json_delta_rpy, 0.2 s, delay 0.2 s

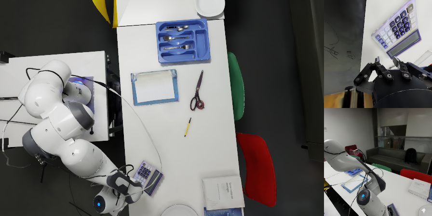R 347 -624 81, 35 -28 -90, 91 32 26, 52. Camera 511 -181 1136, 1 6 -100, 100 -5 1

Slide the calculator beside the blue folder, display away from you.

{"arm": {"position": {"x": -0.7, "y": -3.7, "z": -0.4}, "rotation": {"roll": 1.2, "pitch": 1.9, "yaw": -7.6}, "grip": 0.91}}
